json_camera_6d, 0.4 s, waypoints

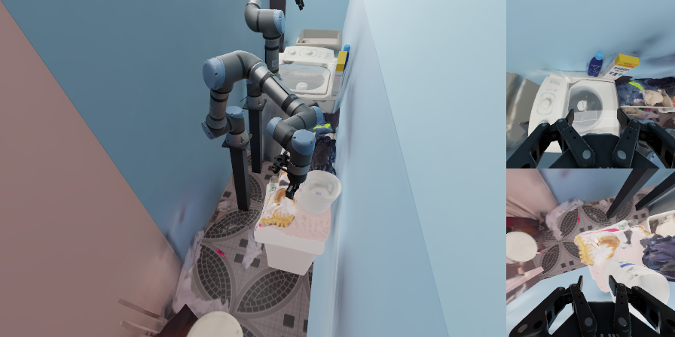R 172 102 971, 3 63 78, 52 -68 52, 58. L 343 -1114 1582, 48 70 53, -27 70 -66, 88. Camera 1738, -4 -69 -73
{"right": {"position": [0.172, 0.102, 0.971], "rotation": [-0.855, -0.386, 0.346, 0.517, -0.677, 0.523], "gripper": 0.058}, "left": {"position": [0.343, -1.114, 1.582], "rotation": [0.833, -0.171, -0.526, -0.275, 0.697, -0.663], "gripper": 0.088}}

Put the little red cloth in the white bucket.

{"right": {"position": [-0.008, 0.149, 0.944], "rotation": [-0.647, -0.543, 0.536, 0.744, -0.605, 0.284], "gripper": 0.058}, "left": {"position": [0.343, -1.114, 1.582], "rotation": [0.833, -0.171, -0.526, -0.275, 0.697, -0.663], "gripper": 0.088}}
